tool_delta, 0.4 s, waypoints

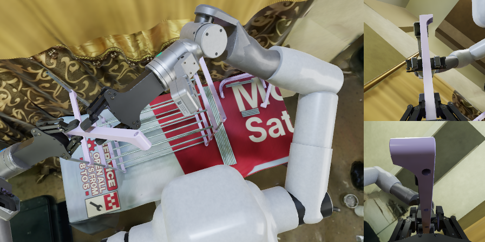R -146 408 83, -73 -2 -69, -46 -73 51, 30. L -192 448 97, 88 -33 34, 47 73 -50, 13. Camera 1231, 0 97 24, 100 0 0

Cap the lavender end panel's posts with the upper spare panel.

R501499505501501500470 L500500500500500500487
